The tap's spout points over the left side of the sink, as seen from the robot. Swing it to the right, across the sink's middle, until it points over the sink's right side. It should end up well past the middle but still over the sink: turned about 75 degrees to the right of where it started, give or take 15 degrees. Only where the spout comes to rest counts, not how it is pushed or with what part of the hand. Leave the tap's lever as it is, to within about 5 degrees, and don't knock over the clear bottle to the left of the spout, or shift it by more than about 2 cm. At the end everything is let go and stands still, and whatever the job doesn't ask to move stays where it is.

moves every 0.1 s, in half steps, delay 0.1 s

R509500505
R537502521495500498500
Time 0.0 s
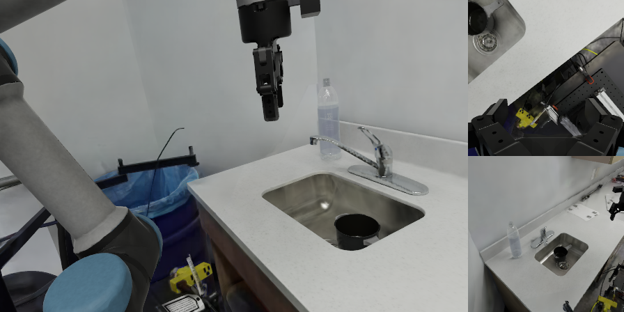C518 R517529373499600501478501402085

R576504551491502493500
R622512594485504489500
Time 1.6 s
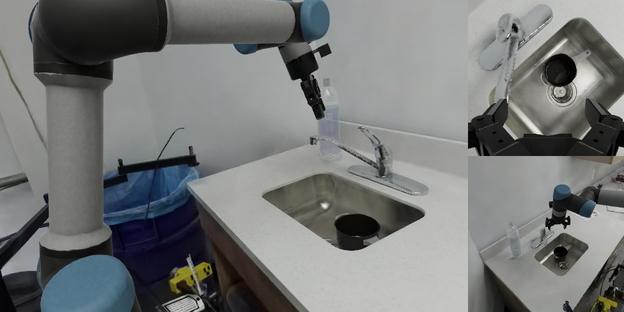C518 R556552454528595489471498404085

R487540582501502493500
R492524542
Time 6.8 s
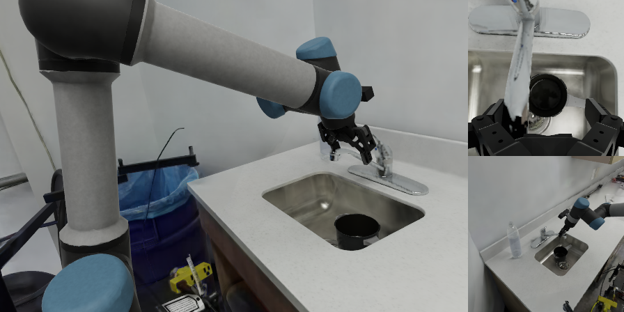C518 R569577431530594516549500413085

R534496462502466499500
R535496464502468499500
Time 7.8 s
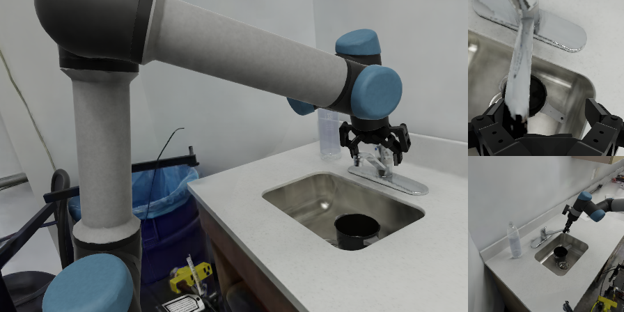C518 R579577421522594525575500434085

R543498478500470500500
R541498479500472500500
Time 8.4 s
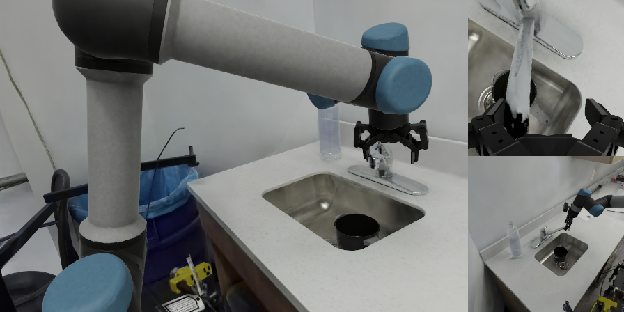C518 R585576418517594529585500447085

R473378466
R469362461
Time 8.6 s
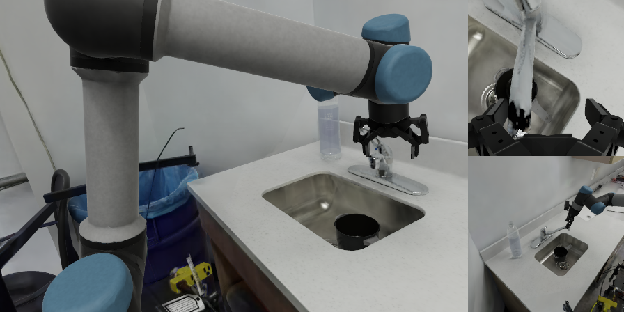C518 R584571417517594529586501448085

R471370462
R476380464
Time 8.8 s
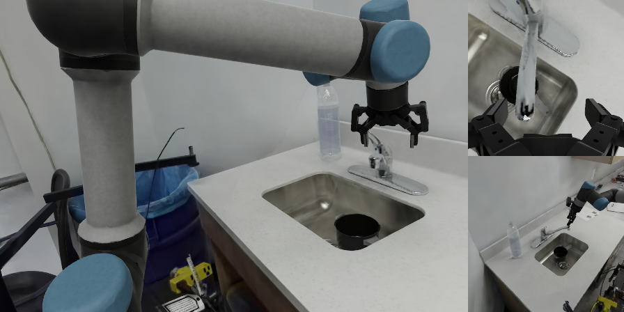C518 R582561414517594529586501448085

R483412475
R489442483
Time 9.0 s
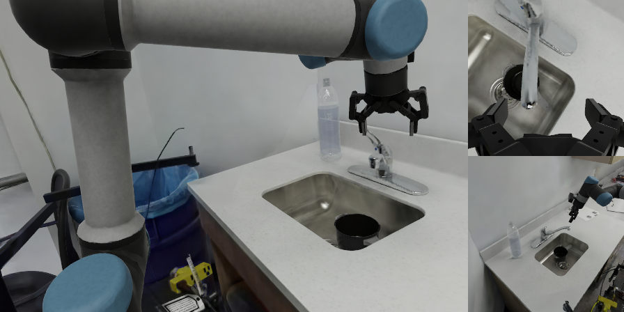C518 R580556413517594529586501448085

R494464490
R498480494
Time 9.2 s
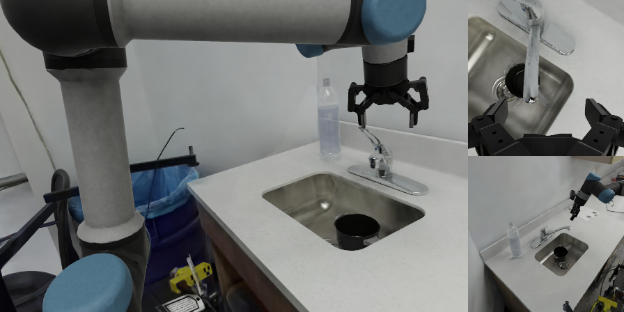C518 R580553411517594529586501448085

R498488496
R499490498
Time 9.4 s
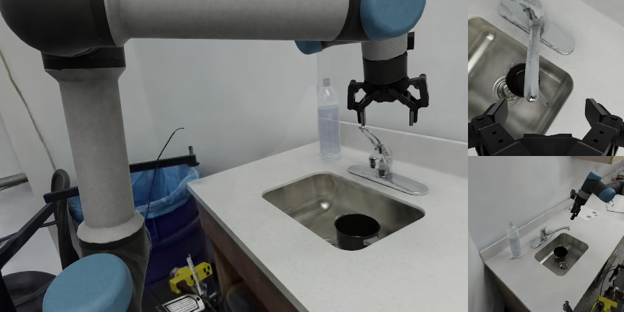C518 R579551411517594529586501448085

R499492498
R500496500
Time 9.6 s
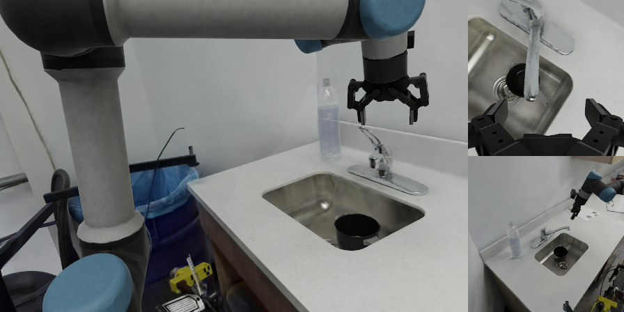C518 R579551411517594529586501448085

hold
hold
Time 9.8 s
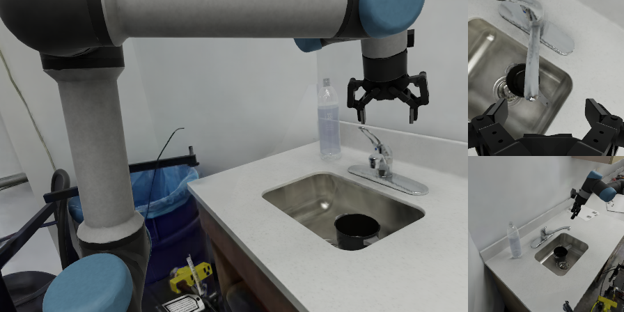C518 R579550411517594529586500448085

hold
hold
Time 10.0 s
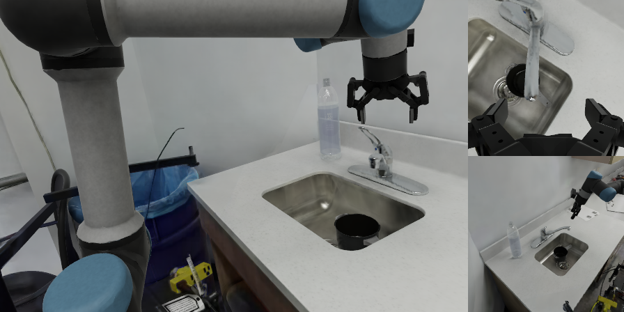C518 R579550411517594529586500448085

hold
hold
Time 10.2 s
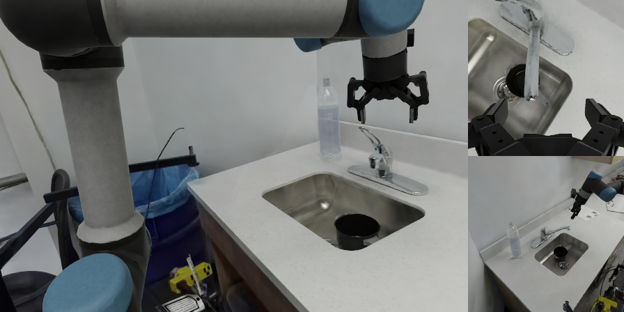C518 R579550411517594529586500448085

hold
hold
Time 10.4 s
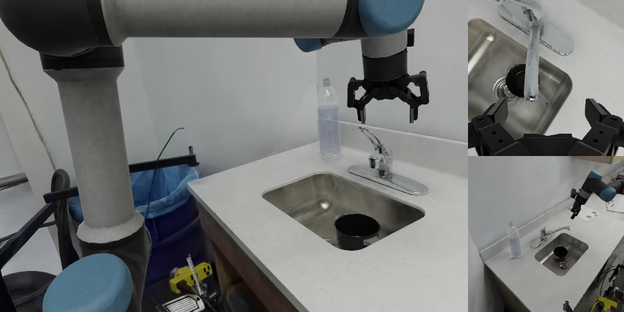C518 R580550411517594529586500448085

hold
hold
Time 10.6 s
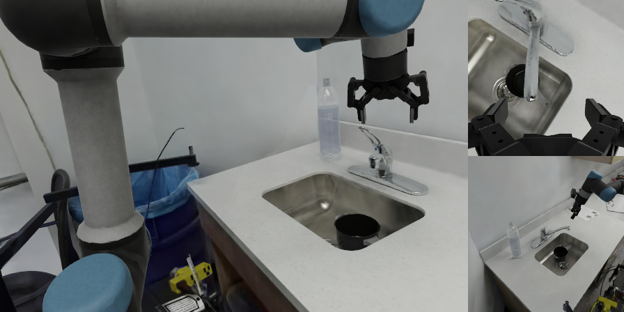C518 R580550411517594529586500448085

hold
hold
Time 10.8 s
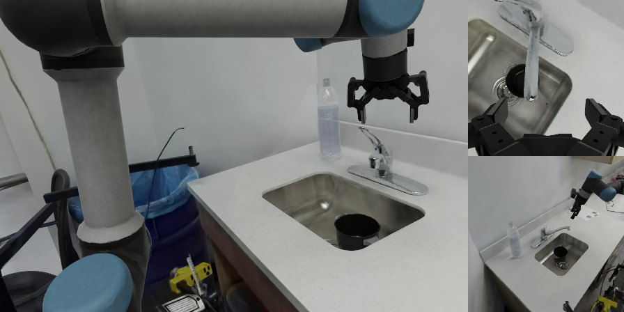C518 R580550411517594529586500448085

hold
hold
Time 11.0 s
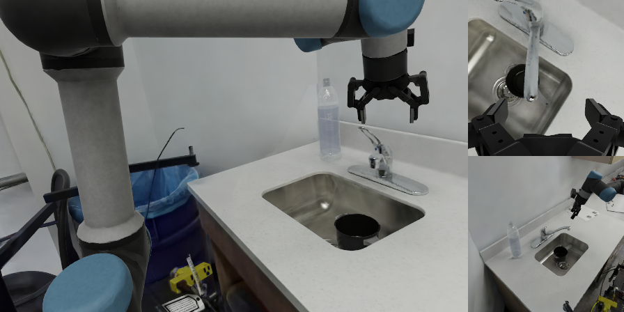C518 R580550411517594529586500448085

done
